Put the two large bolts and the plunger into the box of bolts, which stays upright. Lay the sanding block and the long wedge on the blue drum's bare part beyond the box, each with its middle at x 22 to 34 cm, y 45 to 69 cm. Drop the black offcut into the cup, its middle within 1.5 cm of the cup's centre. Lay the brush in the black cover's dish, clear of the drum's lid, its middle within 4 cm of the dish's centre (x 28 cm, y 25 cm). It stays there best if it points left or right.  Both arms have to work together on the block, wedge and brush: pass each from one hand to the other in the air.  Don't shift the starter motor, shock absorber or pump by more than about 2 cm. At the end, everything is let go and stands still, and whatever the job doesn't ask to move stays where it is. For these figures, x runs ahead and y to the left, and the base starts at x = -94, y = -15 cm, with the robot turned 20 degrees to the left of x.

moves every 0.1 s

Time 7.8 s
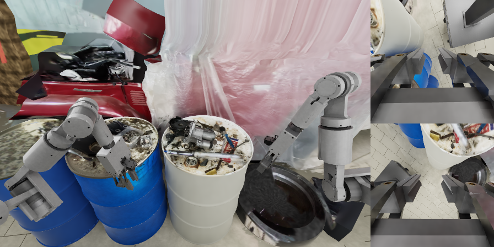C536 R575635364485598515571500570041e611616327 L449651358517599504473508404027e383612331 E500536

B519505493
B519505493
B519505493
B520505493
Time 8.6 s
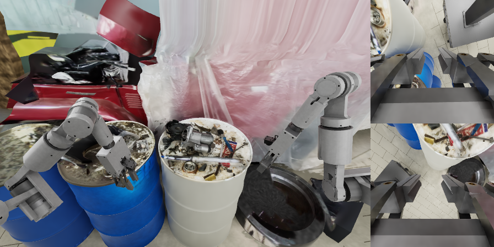C535 R573634367485598515571500571041e610614329 L448649359517599504474508404027e382611332 E500536

B519505493
B519506493
B519506493
B519506493
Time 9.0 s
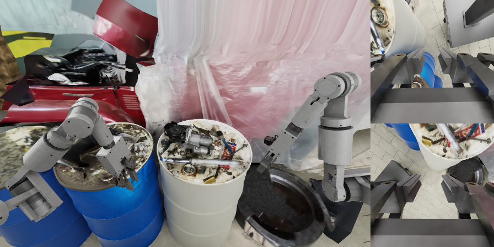C535 R576630364485598515571500570041e613610327 L451645358517599504474508404027e385607330 E500536

B519505494
B519505493
B519505493
B519505493
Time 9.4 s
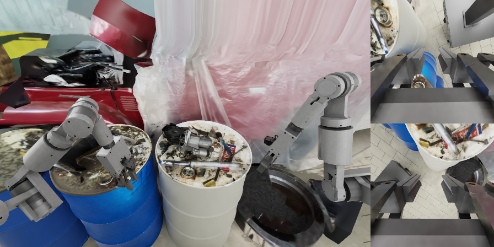C535 R577635367485598515571500570041e613616329 L452651360517599504473508404027e385612333 E500536

B519505493
B519505493
B519505494
B519505494
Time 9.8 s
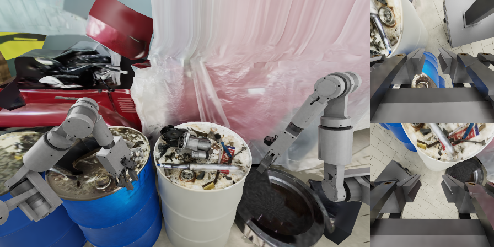C536 R571634361485598515571500570041e608615324 L446650354517599504473508404027e380611327 E500536

B520505493
B520505493
B520505493
B519505493
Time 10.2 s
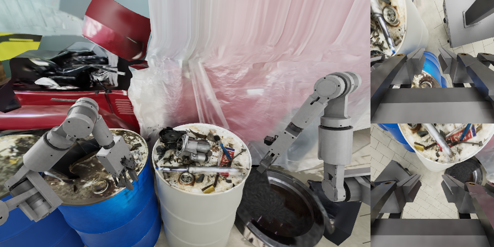C535 R574632366485598515571500570041e610613328 L449648359517599504473508404027e382609332 E500536

B519505493
B519505493
B519506493
B519506493
